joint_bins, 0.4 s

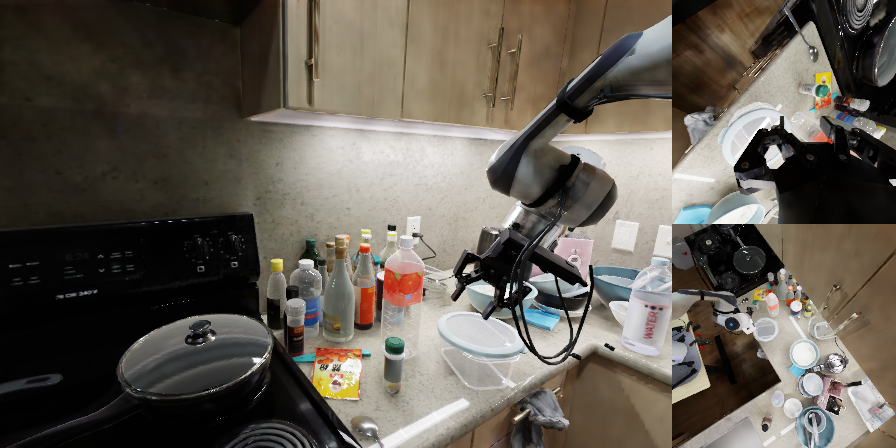R joints 2 17 -12 -121 49 141 -10, 615 -41 197, 27 37 -89, 52 72 46, 66. Camera 172 475 490, 89 -42 -20, -42 -91 2

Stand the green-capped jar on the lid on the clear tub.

157 140 119 150 68 118 199 206
